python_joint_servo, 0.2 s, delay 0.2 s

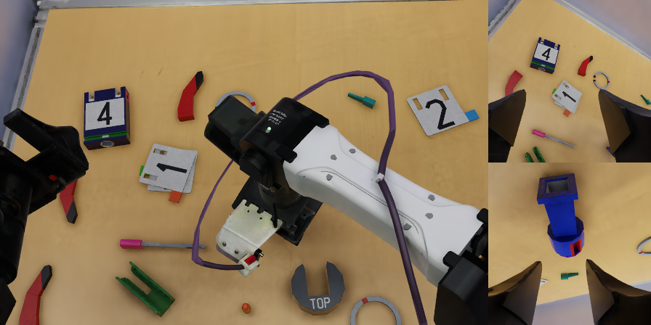R joints 50 127 116 -76 4 -99, 320 16 99, 8 0 -100, 50 86 4, 52. L joints -4 44 52 -27 -16 -28, 288 319 286, 93 22 -31, 33 -87 38, 85. Camera 2 -2 854, 43 12 -90, 6 -99 -10
right.servo_j([0.875, 2.213, 2.028, -1.322, 0.075, -1.732])
right.gripper.move(0.052)
left.servo_j([-0.066, 0.773, 0.913, -0.469, -0.276, -0.493])
left.gripper.move(0.085)

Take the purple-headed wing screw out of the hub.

right.servo_j([0.873, 2.256, 2.013, -1.310, 0.021, -1.743])
right.gripper.move(0.053)
